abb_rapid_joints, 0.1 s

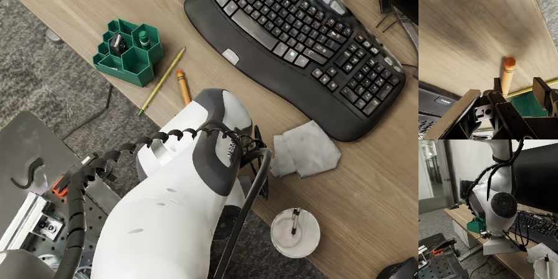R joints -34 42 33 -126 81 164 -149, 543 73 42, 31 56 -77, -87 49 1, 43. Camera 408 -121 1052, 13 13 -98, 71 -70 0
MoveAbsJ [-33.9,42.0,33.3,-126.4,80.9,163.9,-149.4], vmax, fine, tool0;
g_MoveTo 43.0;

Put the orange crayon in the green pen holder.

MoveAbsJ [-33.3,42.7,33.1,-125.2,80.6,164.2,-149.1], vmax, fine, tool0;
